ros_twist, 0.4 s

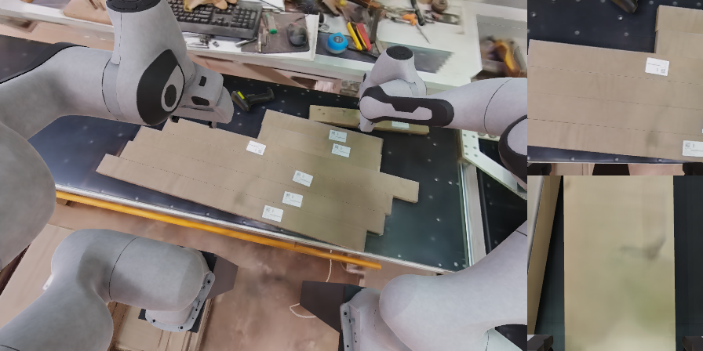R 658 -195 36, -2 0 -100, 100 8 -2, 78. L 333 278 323, 2 -2 -100, 2 -100 2, 78. Camera 32 51 827, 37 7 -93, 21 -98 1

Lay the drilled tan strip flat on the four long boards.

right_twist: {linear: {x: 0.001, y: 0.001, z: -0.007}, angular: {x: 0.00, y: 0.00, z: 0.00}}
right_gripper: {position: 0.078}
left_twist: {linear: {x: 0.000, y: 0.000, z: 0.000}, angular: {x: 0.00, y: 0.00, z: 0.00}}
left_gripper: {position: 0.078}
